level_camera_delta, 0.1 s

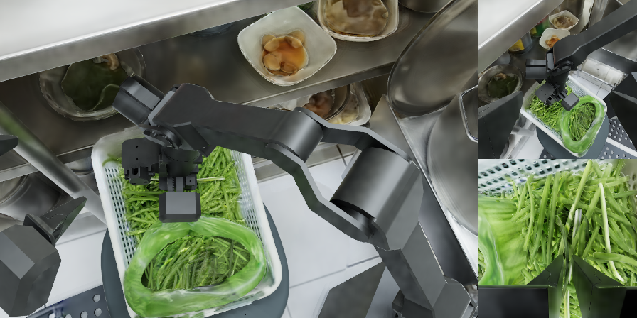R -115 735 250, -22 98 -3, -8 1 100, 8. L -177 374 131, 48 65 59, 77 1 -64, 85. Camera 718, -1 93 36, 100 1 0

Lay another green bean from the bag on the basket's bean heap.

R503492497500497501507 L500500500500500500500
